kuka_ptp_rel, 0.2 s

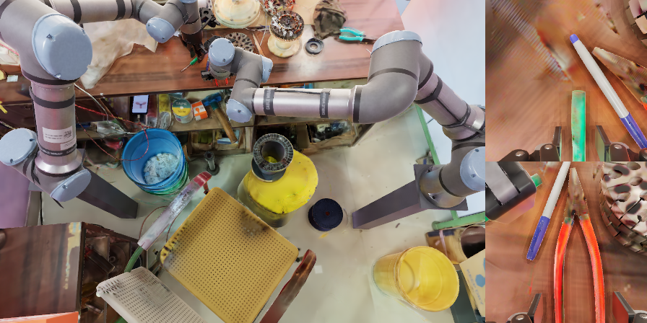R joints -12 -147 -54 -60 71 62, 394 125 17, 35 8 -93, 25 -97 0, 68. L joints -121 -123 -93 -54 90 7, 485 225 18, 0 0 -100, -62 -78 0, 36. Camera -317 20 1063, 33 0 -94, 4 -100 1

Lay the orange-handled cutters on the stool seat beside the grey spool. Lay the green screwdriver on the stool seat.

R: PTP_REL {A1 -0.01, A2 0.11, A3 -0.17, A4 0.07, A5 0.00, A6 -0.01}
R: GRIP(67.8)
L: GRIP(35.4)
